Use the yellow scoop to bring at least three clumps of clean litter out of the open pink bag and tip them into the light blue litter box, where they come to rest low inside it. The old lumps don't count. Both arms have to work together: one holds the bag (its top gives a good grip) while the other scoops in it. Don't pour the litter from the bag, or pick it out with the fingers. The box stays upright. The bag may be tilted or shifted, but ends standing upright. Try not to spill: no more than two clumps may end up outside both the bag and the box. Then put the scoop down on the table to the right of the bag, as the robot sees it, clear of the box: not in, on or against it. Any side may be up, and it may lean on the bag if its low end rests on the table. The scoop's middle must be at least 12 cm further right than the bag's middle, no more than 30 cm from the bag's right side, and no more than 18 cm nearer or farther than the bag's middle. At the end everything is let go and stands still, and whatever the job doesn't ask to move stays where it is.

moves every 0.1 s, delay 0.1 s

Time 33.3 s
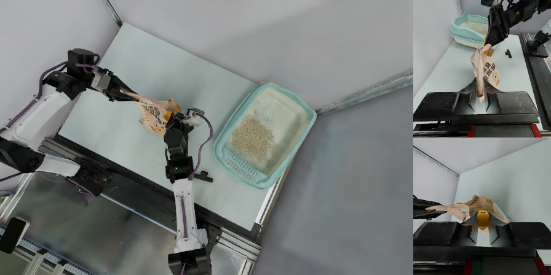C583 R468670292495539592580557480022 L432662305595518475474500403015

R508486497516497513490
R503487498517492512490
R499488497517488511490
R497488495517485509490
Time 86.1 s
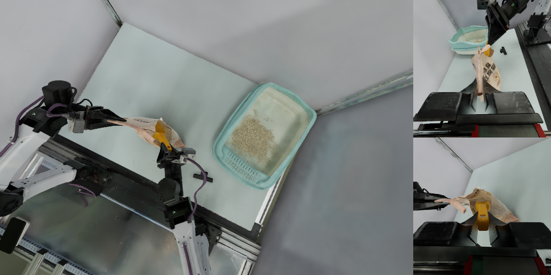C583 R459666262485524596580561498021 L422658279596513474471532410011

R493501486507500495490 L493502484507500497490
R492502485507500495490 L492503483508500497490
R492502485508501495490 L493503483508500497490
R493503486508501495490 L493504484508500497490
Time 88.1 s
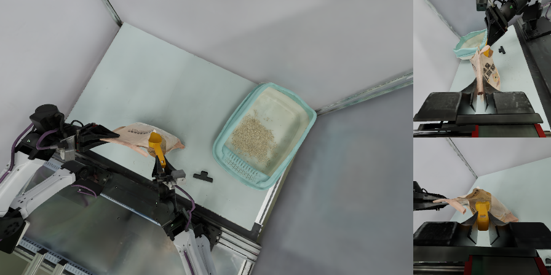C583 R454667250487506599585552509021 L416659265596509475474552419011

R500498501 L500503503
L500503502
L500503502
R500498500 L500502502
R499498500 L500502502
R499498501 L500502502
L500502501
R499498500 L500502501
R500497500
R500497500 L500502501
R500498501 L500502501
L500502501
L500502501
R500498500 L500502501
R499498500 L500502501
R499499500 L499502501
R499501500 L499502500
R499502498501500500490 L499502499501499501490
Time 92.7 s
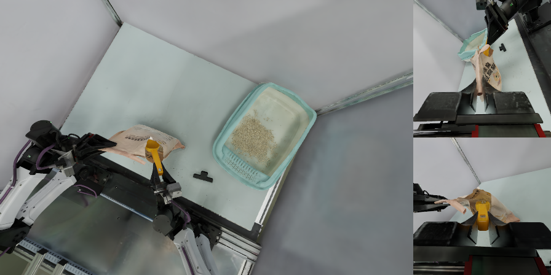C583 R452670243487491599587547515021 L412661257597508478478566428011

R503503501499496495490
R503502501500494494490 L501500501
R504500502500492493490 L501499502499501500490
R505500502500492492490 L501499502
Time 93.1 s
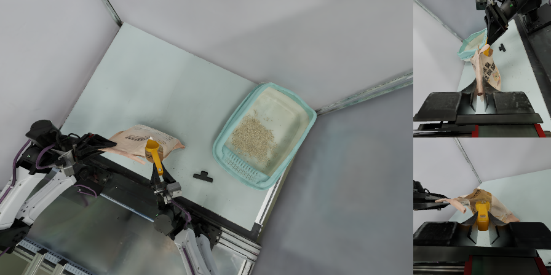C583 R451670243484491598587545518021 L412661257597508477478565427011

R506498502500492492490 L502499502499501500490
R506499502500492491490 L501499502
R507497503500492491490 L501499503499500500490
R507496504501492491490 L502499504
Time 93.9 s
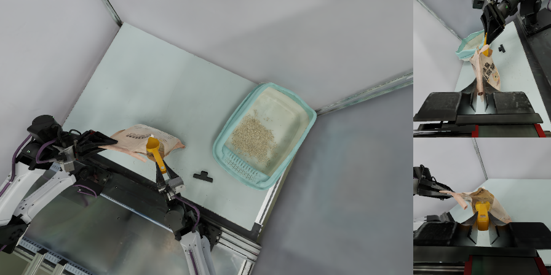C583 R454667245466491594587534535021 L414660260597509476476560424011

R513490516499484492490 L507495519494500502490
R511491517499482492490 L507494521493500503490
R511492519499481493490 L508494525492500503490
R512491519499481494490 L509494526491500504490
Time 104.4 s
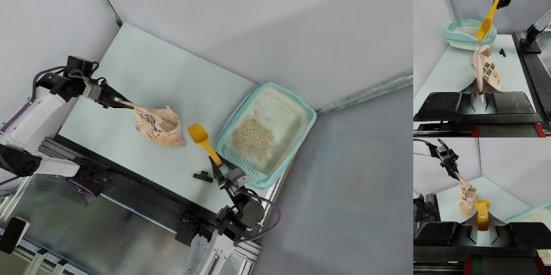C583 R505648251449500586586506551021 L428662297594515469468505406011

R548509492518526500490
R552509494518530499490
R555509499514533498490
R557512501510535498490
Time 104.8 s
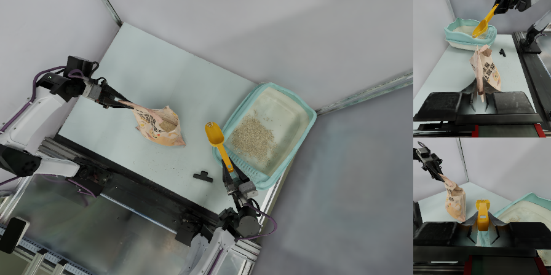C583 R517656247468490594595502532021 L428662297594515469468505406011

R558512506505536498490
R559514509500538498490
R560518515494537498490
R559523518488536500490
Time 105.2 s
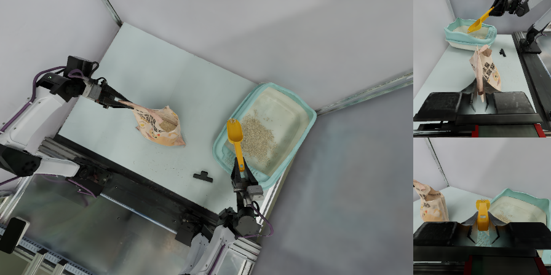C583 R531660248496486599600501504021 L428662297594515469468505406011

R557523526481532502490 L501500507496499501490
R557519530478530503490 L503501513493498502490
R555516532474525505490 L505502524488496504490
R552520532471522507490 L507504536483493505490
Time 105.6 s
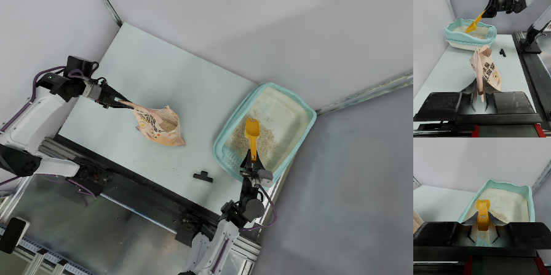C583 R545664257521502598598502479021 L428662297594515469468505405011

R546522531469517509490 L508508546477492507490
R540523530469513510490 L506513551473491508491
R532522526470509511490 L504517553470491508490
R526520522472506510490 L502522552468491508490
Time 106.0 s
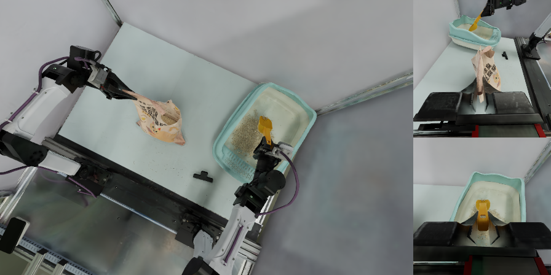C583 R559666269533528590594503465022 L431662308595515472473492404011

R518518517474504510490 L501527549467492509490
R513515515476502509490 L500532549466493509490
R509513513478502508490 L499536545466494509490
R508512513479501507490 L497539540466495510490
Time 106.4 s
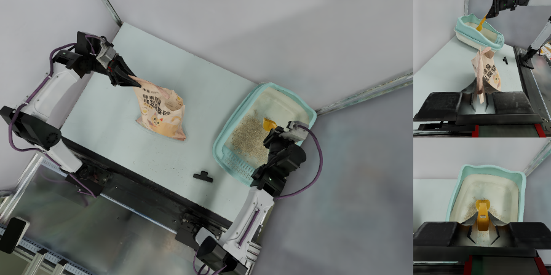C583 R567668277532549581592504461022 L433665323596512474478473406011

R507512511480501507490 L495539531469495510490
R506511510481500507490 L494538525471496510490
R504512506483500506490 L491534514476496509490
R501512503484500505490 L491531508479496509490
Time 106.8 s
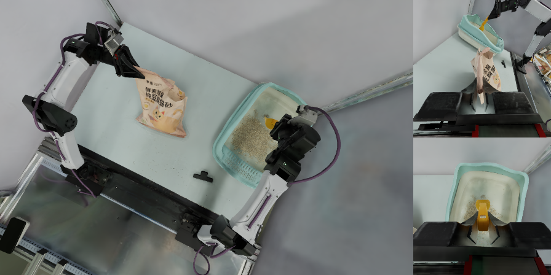C583 R572668283528562573592505461022 L435669333596510473479458411011

R496512498488500503490 L490529502482496508490
R494510497491500501490 L490528501482496508490
R493509496493500500490 L490529501483496508490
R496504499496500499490 L490528501483496509491
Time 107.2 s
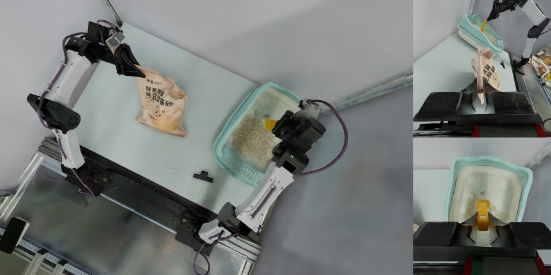C583 R572670283525570567592506460022 L435669334596509473479456413011

R498501501497500498490 L491527500484497509490
R500500503498500497490 L493526499486497509490
R500500504499500497490 L496525498487498508490
R500501503 L498523496488498508490
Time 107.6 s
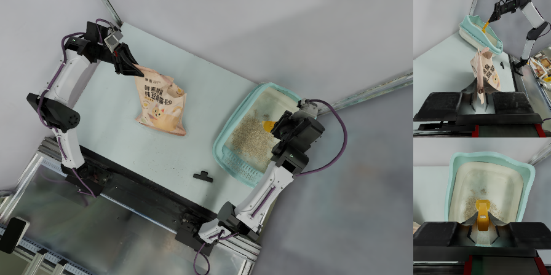C583 R571670283525571565592504460022 L433670335596508474481453414011

L500522495489499507490
R502501500 L501521494490499507490
R502501500 L503520493491500507490
L504519493492500506490
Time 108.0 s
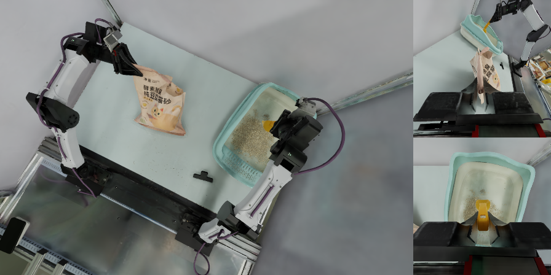C583 R571670283526572565592503460022 L432671336597508475483450415011

L504518492493501506490
L504518492493501506490
L504517492493501506490
L505517492493501506490
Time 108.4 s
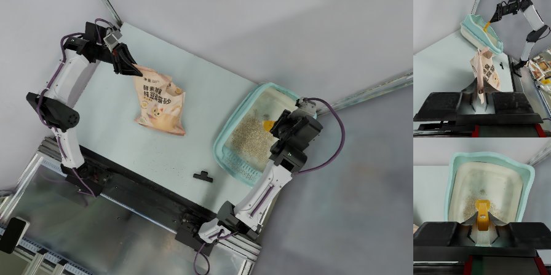C583 R571670283526572565592503460022 L431672336597509475483450415011

L505517492493501506490
L504517493493500506490
L503516494494500505490
L503516494494500505490
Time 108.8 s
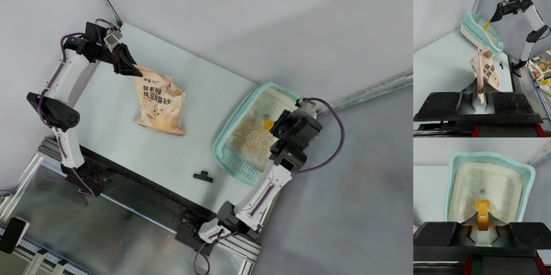C583 R571671284526572565592503460022 L431672336597509476484448416011

L504514494495501505490
L505512494496501504490
L505511494496501504490
L505511494497501504490
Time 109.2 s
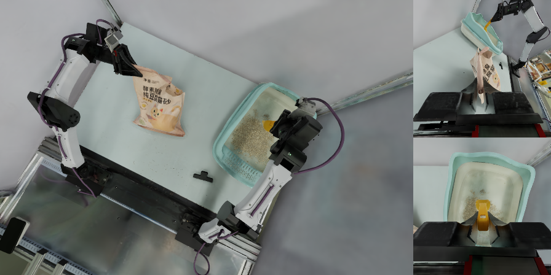C583 R571671284526571565592503460022 L431673336597509476484447417011

L505511494497501504490
L505511494497501504490
L505510494497501503490
L505509494497501503490
L505509495498501502490
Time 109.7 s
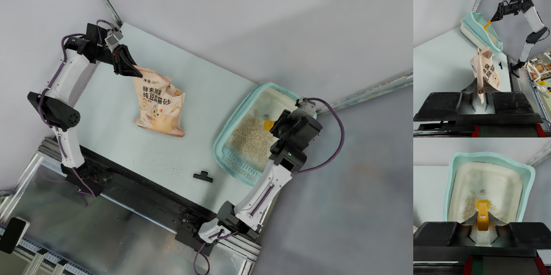C583 R571671284526571565592503460022 L431673336597510476485446417011

L505509495498501502490
L505509495498501502490
L505507496
L505505497
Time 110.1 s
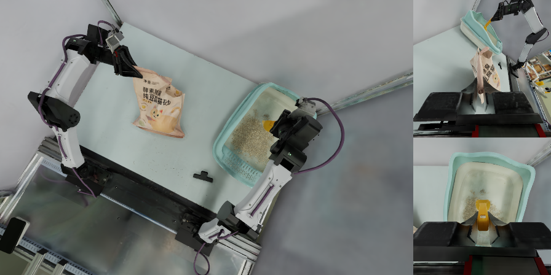C583 R571671284526571565592503460022 L431675335596510476485444419011

L505504498
L505503498
L505504498
L505504498
L505503498
L505503498
L505502499
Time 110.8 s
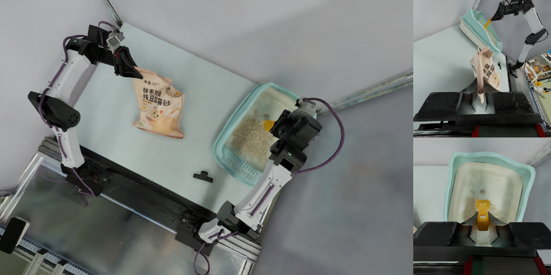C583 R571671284526571565592503460022 L431675335596510476486442420011

L505503498
L505503498
L505503499
L505502499
L505501499503501500490
L504501499
R491489497501497500490 L502497494506502500490
R482479494501494500490 L500493488509502499490
R466462489503489499490 L497486479515504498490
R453444484504485498490 L494479471521504497490
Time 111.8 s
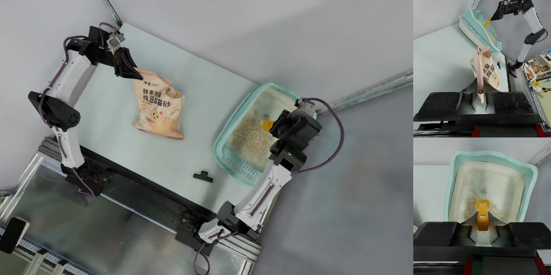C583 R570671283524572565592504462022 L430676333596510475485441420011

R439428480507480497490 L493470465528505495490
R430421478508477496490 L492466461532505494490
R425426475509476497490 L493466461534506493490
R424433472509476497490 L493470462534506493490
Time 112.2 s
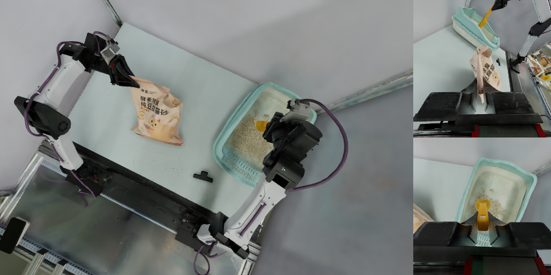C583 R555652279515567573597504477022 L429671322595511472480455413011

R422441469510475498490 L493474464533506492490
R421449466511475498490 L493478465532506492490
R419459462512475498490 L493482469530506492490
R419464462514475498490 L493485472529506492490
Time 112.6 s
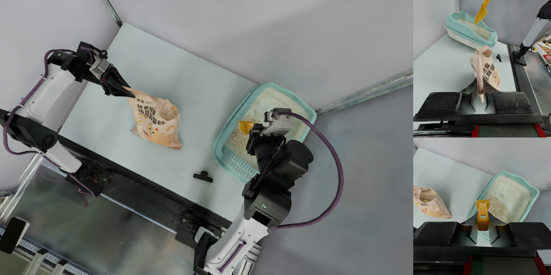C583 R534633270500557582600502499022 L427665309594512469472476407011

R419469461518475497490 L493487474528506492490
R420470462522475496490 L492488474528506492490
R422478460525475495490 L491489474528505492490
R424481460527475495490 L490489474527504491490
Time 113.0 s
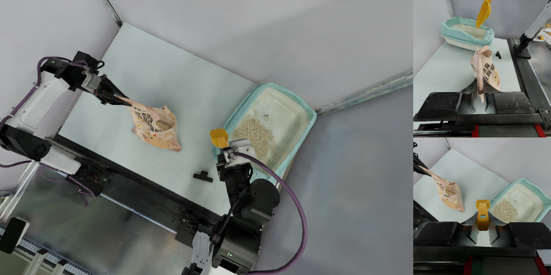C583 R509626254481546587598500521022 L425662299593512466466493406011

R427488460528476495490 L489489475527503491490
R430492461529477496490 L489489476526502492490
R439499470527481497490 L489489479524501492490
R447504478524484499490 L489491480524500493490
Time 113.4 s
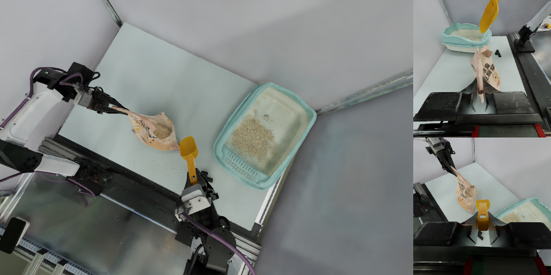C583 R485627238460525588589488543022 L422661290593511465464509407011

R465507496518491500490 L491493485522500494490
R480513512512497501490 L492494490520500495490
R494513522507502501490 L496496498517500497490
R499512523505504501490 L497497503514500498490
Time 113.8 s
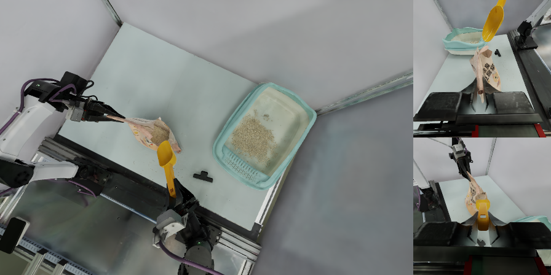C583 R471632231446512584581480555022 L420659283593510466464520409011

R502501517505504501490 L498497505513499498490
R502496513504504501490 L498497505513499499490
R502494510503504501490 L498497506512499499490
R502495509502503501490 L499497506512499499490
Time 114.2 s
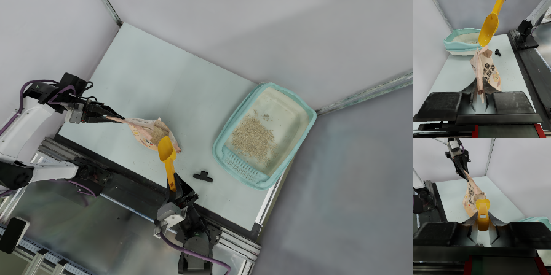C583 R471635234447509585582478553022 L419659282593510466465522409011

R502497508500503501490 L499497507512499499490
R503499507500503501490 L499497507512499499490
R502500507 L499497507512500499490
R501499505 L499497507512500499490
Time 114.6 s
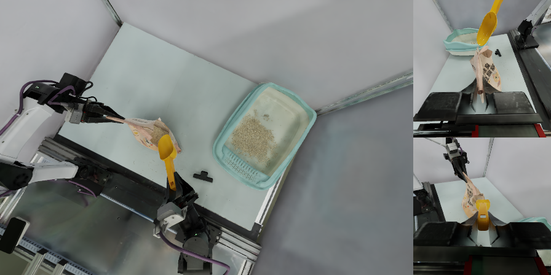C583 R471634235449508586583478552022 L419659282594510466465523409011

R500499502 L499497506512500499490
L499497507511499499490
L499497507511499500490
L499497507511499500490
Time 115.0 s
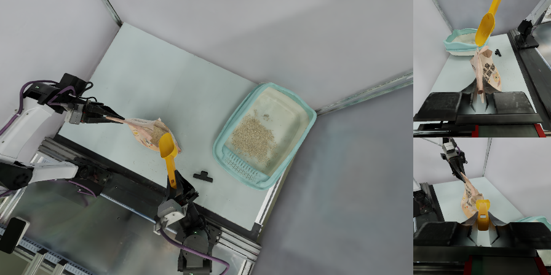C583 R471634237450508586584478550022 L419659282593510466465523409011

R500498499 L499497507511499500490
L499497506510499500490
L499497506509499500490
L498497505507499499490
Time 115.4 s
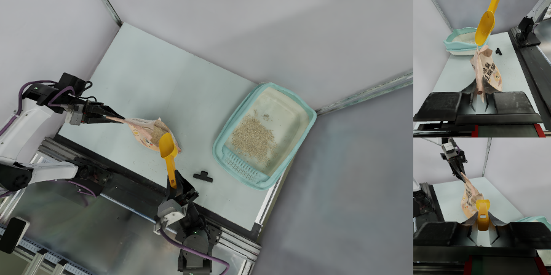C583 R471634237450508586584478550022 L419659282593512466464526410011

L499497505505499499490
L499497505505500498490
L500497504505500498490
L500497504505500498490
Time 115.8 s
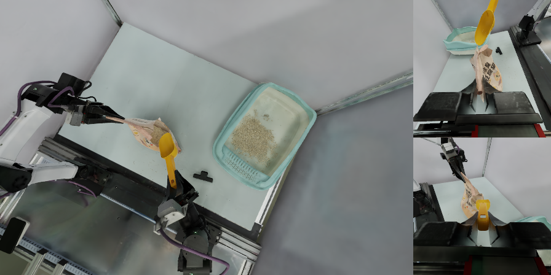C583 R471634237450508586584478550022 L419659282593513466464526411011

L500497504504500498490
L500497504504500498490
L500497504504500498490
L500497504504500499490
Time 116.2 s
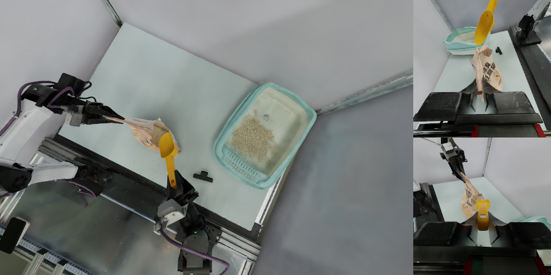C583 R471634237450508586584478550022 L419659282593513466464527411011

L501497505504500499490
L501497505503500499490
L501498505503500499490
L501497505
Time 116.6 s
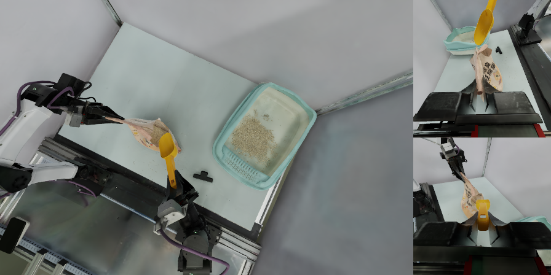C583 R471634237450508586584478550022 L419659282593514466464528411012

L501498504
L501497504
L501497503502500497490
L501497503
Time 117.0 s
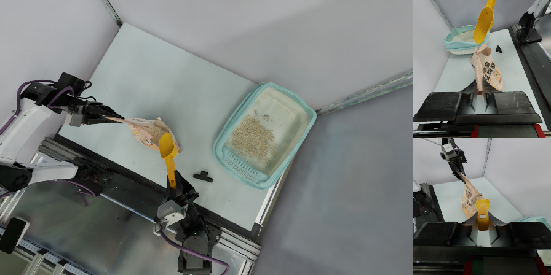C583 R471634237450507586584478550022 L419659282593515466463528411012

L501497502
L502497502
L502497502
R500499500 L502496502501499498490
R500497501 L502494502
R502495503 L503492504500498499490
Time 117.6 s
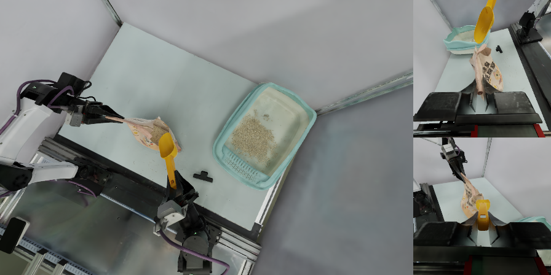C583 R471633236450507586584478550022 L419659283593515466463528411012

R503494506498499500490 L504489504500497499490
R507498511496499500490 L506488506499495499490
R510502515494499500490 L507487506499494499490
R510509516493498499490 L509488506500493498490
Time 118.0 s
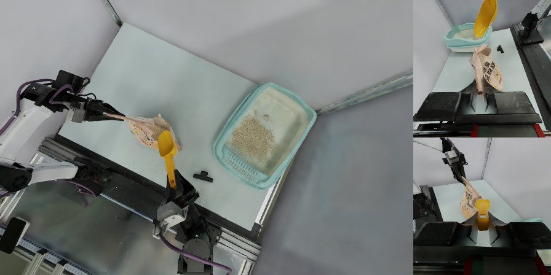C583 R473629238450506586584478550022 L419659285594516469466524409012

R509512515493497499490 L511489508499493498490
R506514510495497499490 L511491506500495498490
R503513506497498499490 L510493504502497497490
R500510501 L508494501503499497490
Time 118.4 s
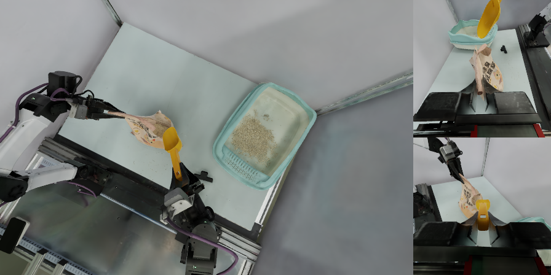C583 R476631243449511586583480552022 L420660288596516476473520406012

R500510501 L506494497504501497490
R500510501 L505493494504502497490
R500510501 L505493493504502497490
R501510501 L505493493504502497490
